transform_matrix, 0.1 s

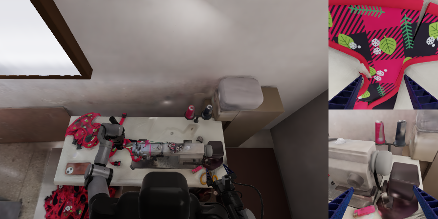R 238 -318 200, 92 25 -30, 26 -96 0, 103. L 439 291 14, 0 0 -100, 100 -1 0, 77. Camera 64 -34 1297, 45 2 -89, 1 -100 -1
right matrix: 0.289 0.265 0.920 0.238 0.075 -0.964 0.254 -0.318 0.954 -0.004 -0.299 0.200; gripper: 0.103
left matrix: 0.008 1.000 0.000 0.439 1.000 -0.008 0.003 0.291 0.003 0.000 -1.000 0.014; gripper: 0.077

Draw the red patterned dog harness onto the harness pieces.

left matrix: 0.008 1.000 0.005 0.442 1.000 -0.008 0.028 0.303 0.028 0.005 -1.000 0.033; gripper: 0.037
